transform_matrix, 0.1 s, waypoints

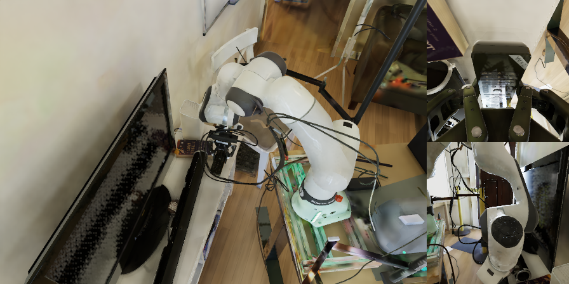R 329 320 50, -46 17 -87, -31 -95 -2, 55. Camera -472 417 1223, 62 -5 -79, -8 -100 0
matrix: 0.830 -0.315 -0.461 0.329 -0.263 -0.949 0.174 0.320 -0.492 -0.023 -0.870 0.050; gripper: 0.055

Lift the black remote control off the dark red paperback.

matrix: 0.822 -0.306 -0.480 0.257 -0.266 -0.952 0.151 0.324 -0.503 0.004 -0.864 0.068; gripper: 0.015
